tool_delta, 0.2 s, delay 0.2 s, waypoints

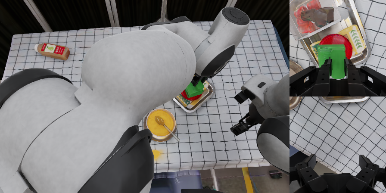R 327 604 154, 0 100 0, 80 0 60, 85. L 215 665 335, -1 100 -3, 96 2 29, 21. Camera 779, 0 93 38, 100 0 0

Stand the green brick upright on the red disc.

R500500500500501499501 L504506509498503498479
